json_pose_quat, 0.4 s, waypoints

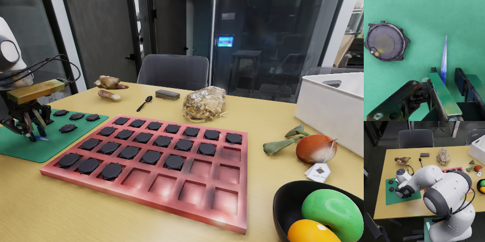R 380 316 16, 0 0 -100, -99 -14 0, 26. Camera 156 -345 330, 78 41 -47, 46 -89 -2
{"arm": {"position": [0.380, 0.316, 0.016], "rotation": [0.000, 0.754, -0.657, -0.002], "gripper": 0.026}}

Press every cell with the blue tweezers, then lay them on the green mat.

{"arm": {"position": [0.384, 0.316, 0.016], "rotation": [0.001, 0.756, -0.655, -0.002], "gripper": 0.000}}
